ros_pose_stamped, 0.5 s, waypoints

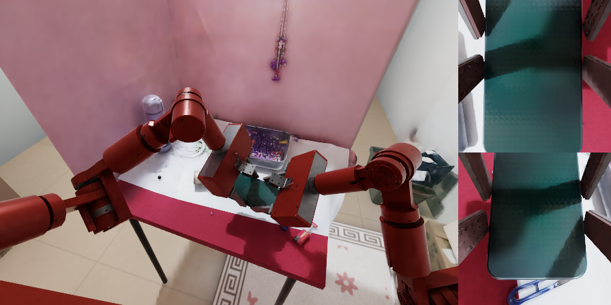R 486 -25 106, 37 56 -74, 93 -28 25, 85. L 497 15 107, 14 -40 -90, -93 27 -26, 85. Base. Head 8 41. Camera 109 7 575, 74 12 -66, 16 -99 0
right_pose: {position: {x: 0.4855, y: -0.0251, z: 0.1057}, orientation: {x: -0.722, y: -0.592, z: -0.343, w: 0.104}}
right_gripper: {position: 0.0853}
left_pose: {position: {x: 0.4967, y: 0.0145, z: 0.1075}, orientation: {x: 0.568, y: -0.793, z: 0.209, w: 0.064}}
left_gripper: {position: 0.0854}
base: {forward: 0.0000, left: 0.0000, turn_left: 0.000}
head: {pan: 0.145, tilt: 0.720}

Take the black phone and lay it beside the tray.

right_pose: {position: {x: 0.4850, y: -0.0262, z: 0.1014}, orientation: {x: -0.724, y: -0.592, z: -0.338, w: 0.102}}
right_gripper: {position: 0.0442}
left_pose: {position: {x: 0.4969, y: 0.0145, z: 0.1079}, orientation: {x: 0.568, y: -0.793, z: 0.209, w: 0.064}}
left_gripper: {position: 0.0940}
base: {forward: 0.0000, left: 0.0001, turn_left: 0.000}
